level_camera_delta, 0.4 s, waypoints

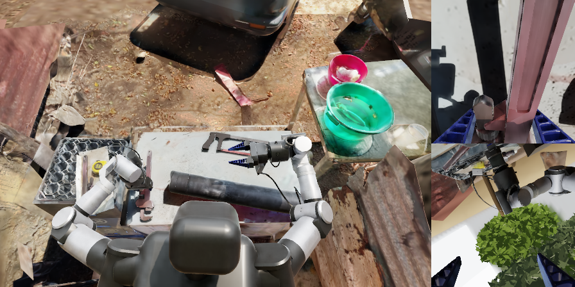R 65 889 389, -98 18 -8, -1 -43 -90, 79. L -358 1161 320, 3 100 0, 100 -3 7, 56. Camera 1208, 0 89 45, 100 0 0

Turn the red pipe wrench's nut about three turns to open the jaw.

R500500500500500500499 L492518501492500502484
